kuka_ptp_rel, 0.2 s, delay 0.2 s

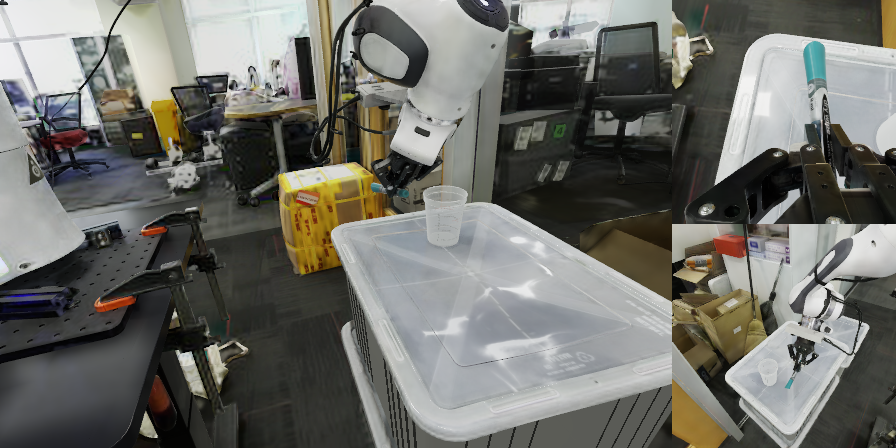R joints 5 42 -9 -108 57 126 36, 578 76 157, -6 60 -80, 100 10 0, 15. Camera 328 -520 386, 19 89 -42, 96 -25 -9

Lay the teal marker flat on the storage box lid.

PTP_REL {A1 -2.33, A2 5.30, A3 1.47, A4 3.05, A5 1.97, A6 -0.44, A7 -2.88}
GRIP(0.0)
